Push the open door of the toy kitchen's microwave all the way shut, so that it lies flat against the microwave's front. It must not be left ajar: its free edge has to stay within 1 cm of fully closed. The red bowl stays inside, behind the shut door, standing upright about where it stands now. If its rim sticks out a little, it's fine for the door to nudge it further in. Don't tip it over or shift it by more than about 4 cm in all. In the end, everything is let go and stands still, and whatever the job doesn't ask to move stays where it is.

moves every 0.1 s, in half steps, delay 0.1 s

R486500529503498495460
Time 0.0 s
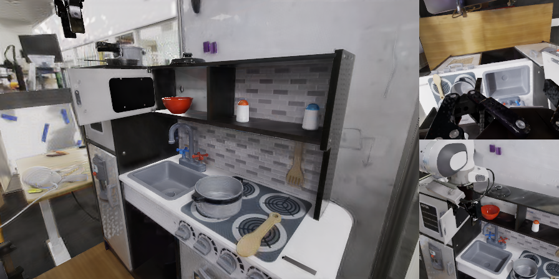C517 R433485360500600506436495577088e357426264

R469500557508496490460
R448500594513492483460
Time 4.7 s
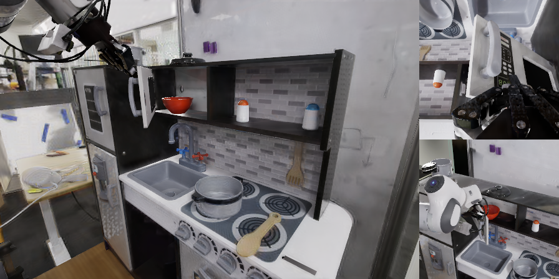C517 R453503392546573551427498568000e359423273

R586508532506494491500
R579504535504496491500
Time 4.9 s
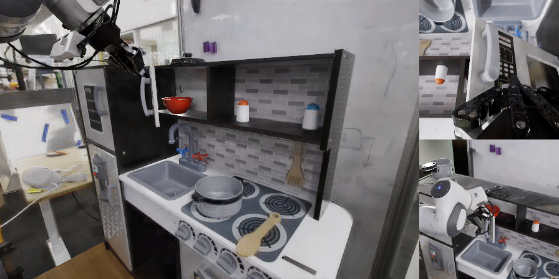C517 R459504393548570554426498568000e363422276

R574504534502496491500
R568504535503496493500
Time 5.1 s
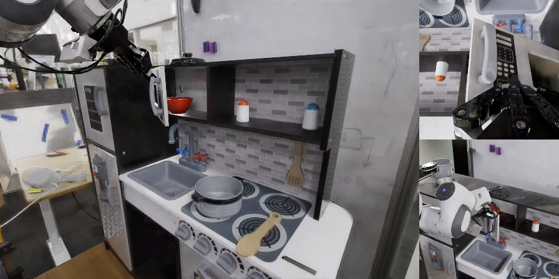C517 R463504394549568555426498568000e366421279

R566504536503496493500
R564504534501496494500
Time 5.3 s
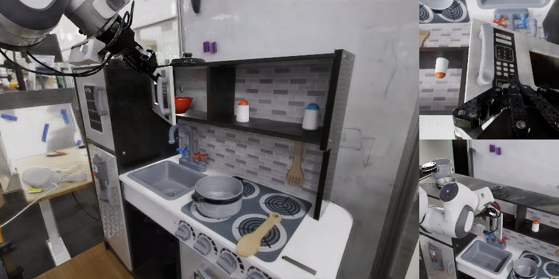C517 R465504396550566556426498568000e368421281

R562506536499496494500
R561506537497496495500
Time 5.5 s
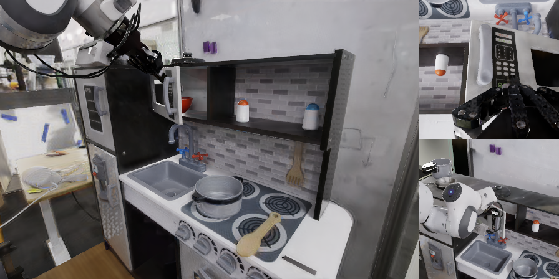C517 R469503397550565557426498568000e371421284

R561506537497496496500
R561506537497496496500
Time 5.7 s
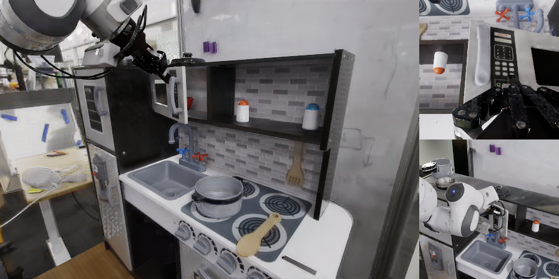C517 R472503399551564558426498568000e374421286

R559506537495496497500
R554508536495496497500
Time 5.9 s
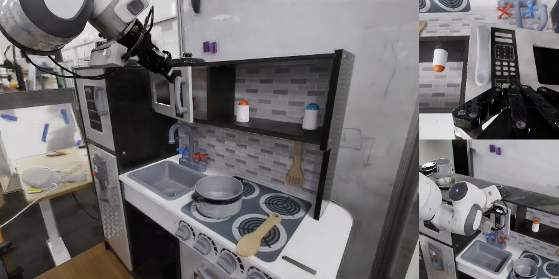C517 R475503401551564558426498568000e376421288

R548508537495496497500
R544510534496496499500
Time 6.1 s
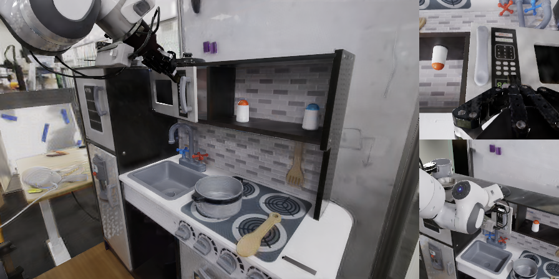C517 R477503403551564558426498568000e378421290

R541510530496496499500
R536510527496496499500
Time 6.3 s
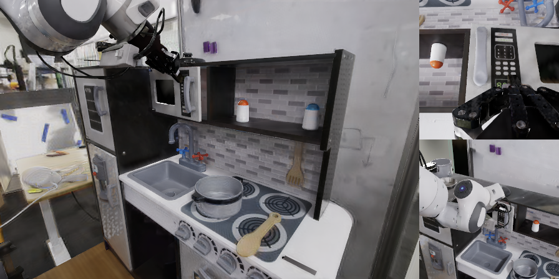C517 R479503404551563558426498567000e380421292

R533510524496496499500
R528510519
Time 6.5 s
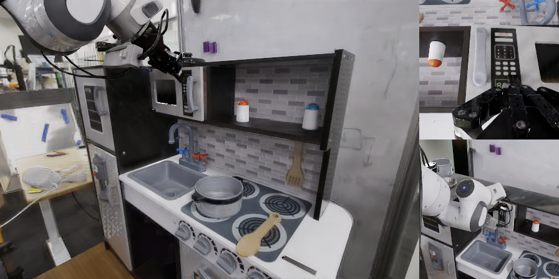C517 R480503405551563558426498567000e381421292

R524510516
R521510512496498499500
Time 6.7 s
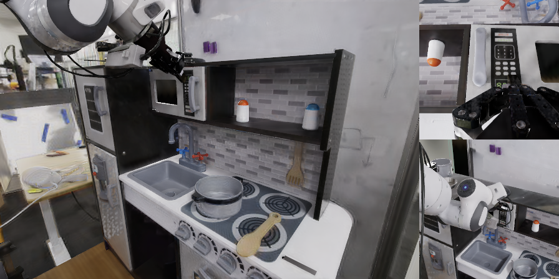C517 R481503406551563558426498567000e382421293

R520510510
R520510510
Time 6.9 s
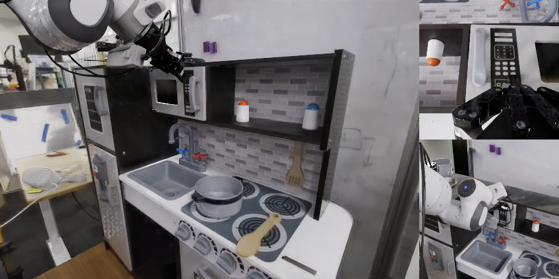C517 R481503406551563559426498567000e383421293

R518510509
R512508508
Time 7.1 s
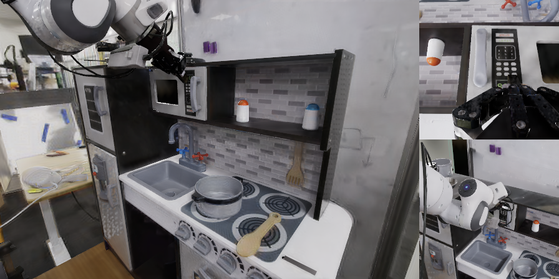C517 R482503407551563558425498567000e383422294

R505504505
hold
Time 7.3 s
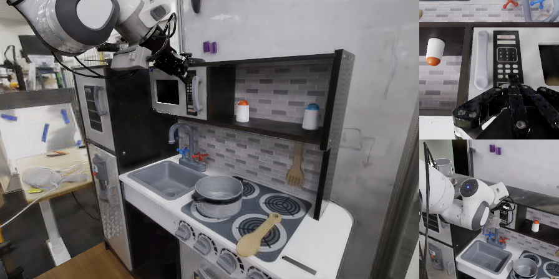C517 R483504407551564558425499566000e384422295

hold
hold
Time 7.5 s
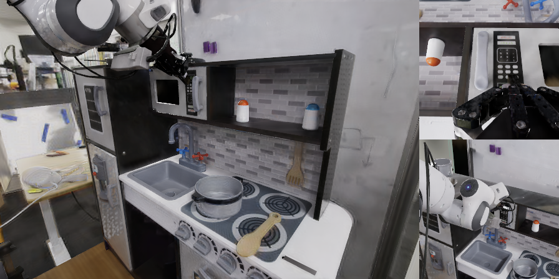C517 R483504407551564558425499566000e384422295

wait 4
R502498502
R502496502
R502496502
R485484485
R469472466
R446454437500500500540
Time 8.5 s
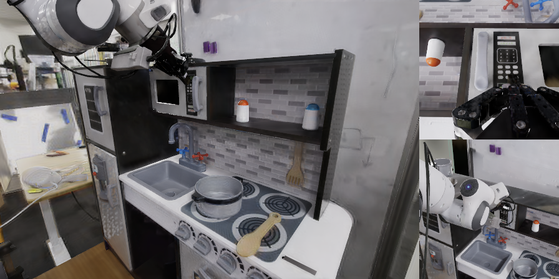C517 R483504407550564558425499566000e384422295

R423442412498500500540
R404440389498500500540
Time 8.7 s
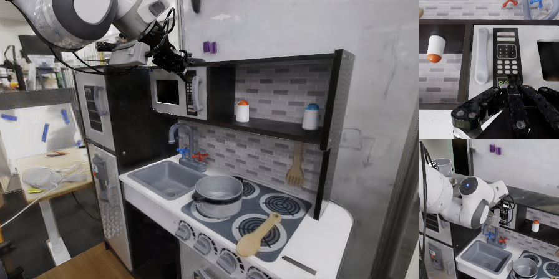C517 R482501406551564558425499566008e382421292

R394442379498500500540
R401456385498500498540
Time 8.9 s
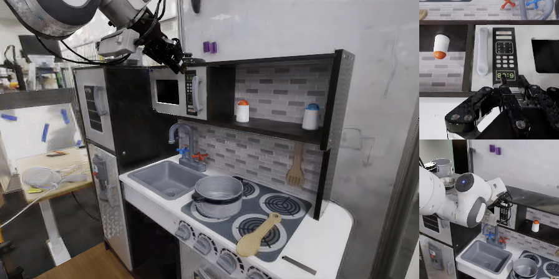C517 R479497403550564558425499566021e378421287

R412470397498500498540
R435490423496500499540
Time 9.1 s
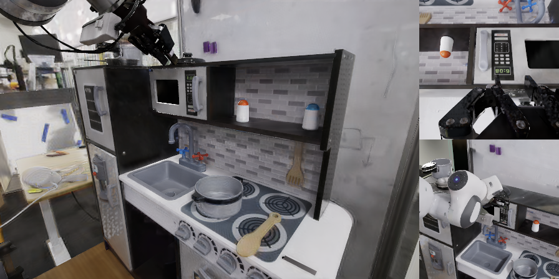C517 R473492397550564559425498566039e371421278

R456504444495500497539
R472512461495500497530
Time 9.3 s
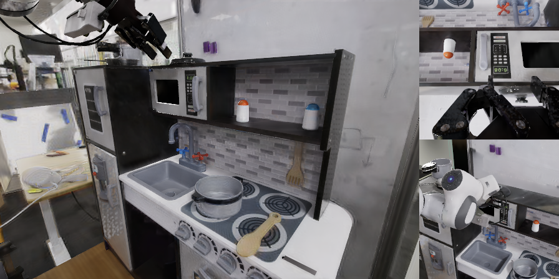C517 R468488391550564559425498566062e366423271

R480516469495500497521
R484516473495502497512
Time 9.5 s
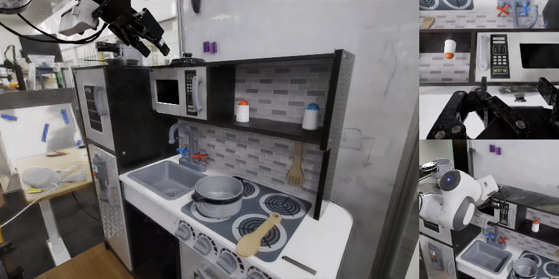C517 R467488390550564559425498566075e364423270

R485514475
R485510478
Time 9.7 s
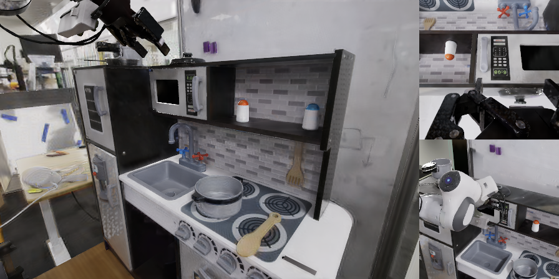C517 R467489389550564558425499566088e364423269

R489504484
R492500491
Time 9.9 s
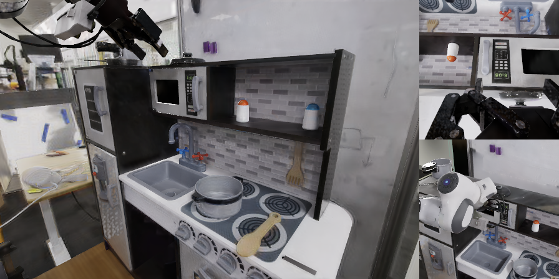C517 R466491388550565557424501566088e362423269

R495498497
hold
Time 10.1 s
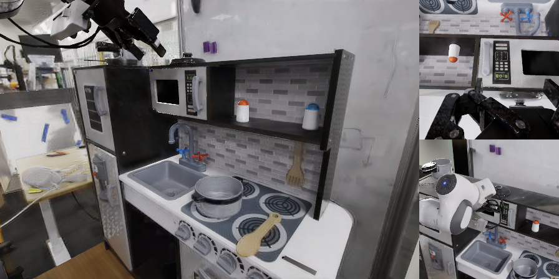C517 R465490386551564557425501566088e361424268

R501498504
R503500505
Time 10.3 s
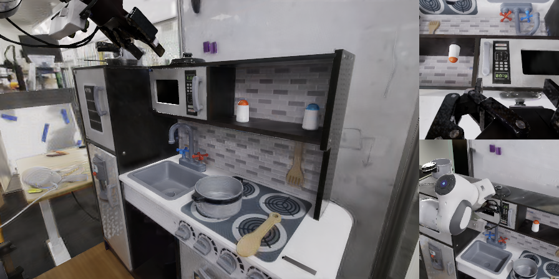C517 R465490386551564557425500566088e360424267

R503500505
R503500505
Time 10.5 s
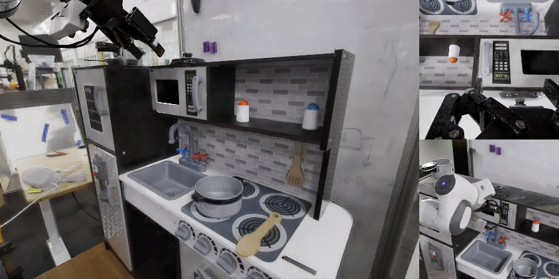C517 R465490386551564557425500566088e360424267

R505500505
R505500503
R505500503
R505500503
R505500503
R505500503
R505498503
R505498503
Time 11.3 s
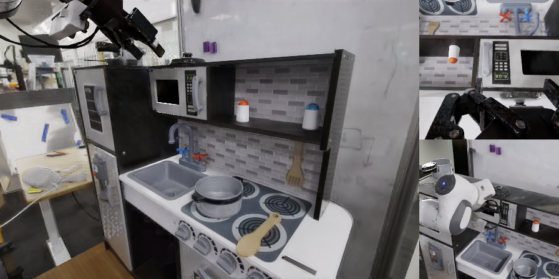C517 R465491386551564557425500567088e361424268

R503498504
hold
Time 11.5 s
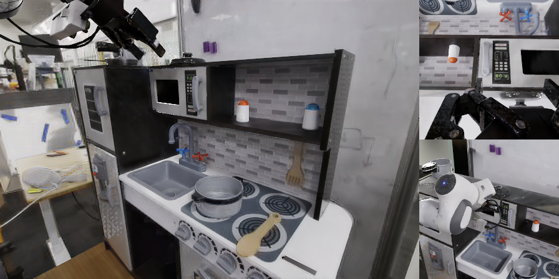C517 R465490387551564557425500567088e361424268

hold
hold
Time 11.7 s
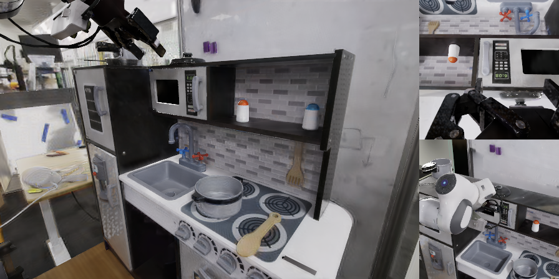C517 R465490387551564557425500567088e361424268

hold
hold
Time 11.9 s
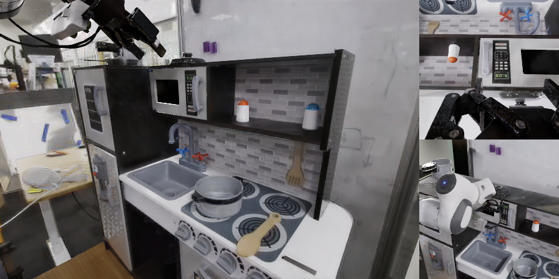C517 R465490387551564557425500567088e361424268

done
